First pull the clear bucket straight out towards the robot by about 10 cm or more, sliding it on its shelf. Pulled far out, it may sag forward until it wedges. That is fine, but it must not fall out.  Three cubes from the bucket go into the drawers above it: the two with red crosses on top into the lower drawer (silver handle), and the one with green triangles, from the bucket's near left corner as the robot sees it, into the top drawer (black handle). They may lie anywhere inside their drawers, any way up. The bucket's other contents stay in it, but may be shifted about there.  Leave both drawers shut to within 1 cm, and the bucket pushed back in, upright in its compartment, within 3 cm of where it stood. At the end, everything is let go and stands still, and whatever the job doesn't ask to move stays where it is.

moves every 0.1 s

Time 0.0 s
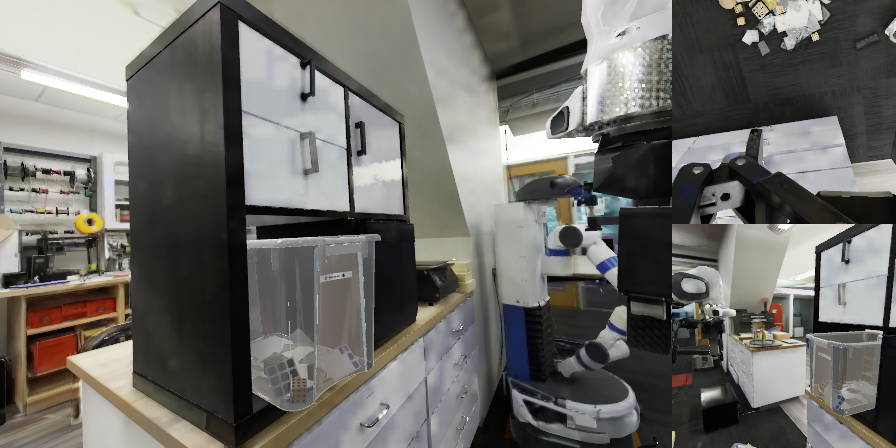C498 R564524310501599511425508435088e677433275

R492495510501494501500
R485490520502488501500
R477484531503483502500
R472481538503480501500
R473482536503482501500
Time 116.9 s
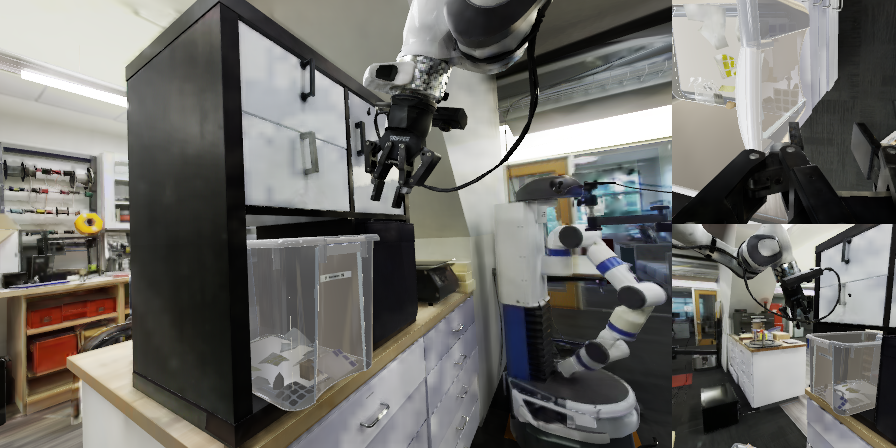C498 R522487377472593524570537439041e645425303

done
